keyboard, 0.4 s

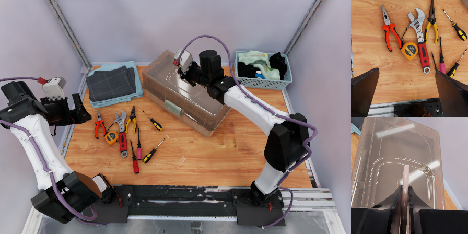R 22 603 562, -65 36 67, 54 -41 74, 9. L -373 610 359, 16 74 65, 98 -20 -1, 88. Camera 854, -1 86 50, 100 2 0

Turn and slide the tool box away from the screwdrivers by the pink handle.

R> d17 f2 w9 k1 q10 x9
